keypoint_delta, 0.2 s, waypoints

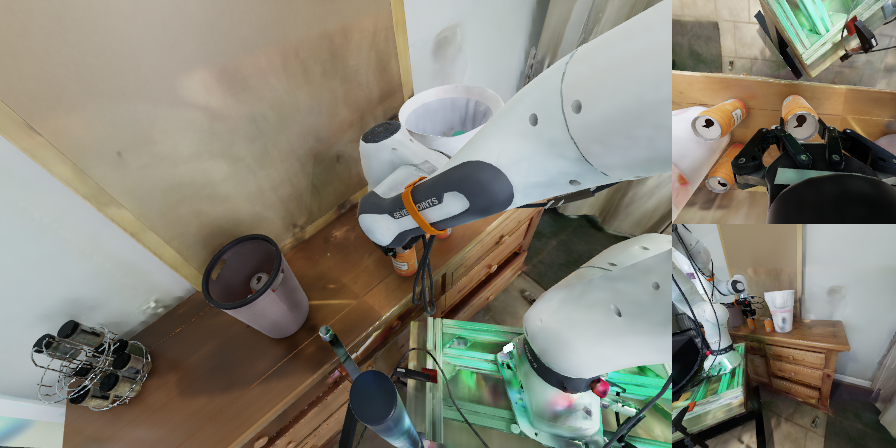R 8 604 425, 0 100 0, -78 0 -63, 58. Camera 725, -20 73 65, 96 27 0

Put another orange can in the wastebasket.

R478401496466501476532500524
